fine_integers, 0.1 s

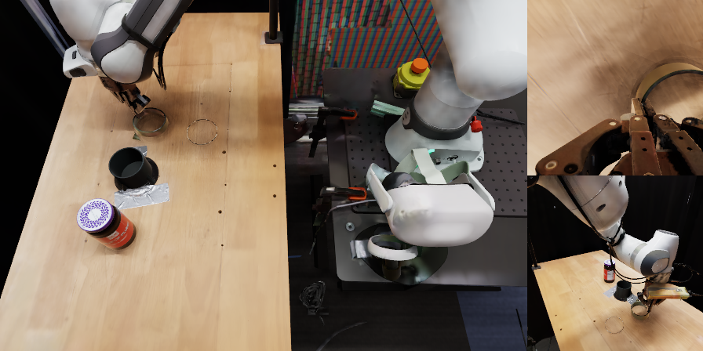R 689 -50 35, -1 1 -100, -87 49 1, 4. Camera 326 463 725, 4 -45 -89, -100 -7 -1
68873,-5016,3457,-15818,27143,171,419

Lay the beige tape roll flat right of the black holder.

69170,-5451,2873,-15730,27163,19,33
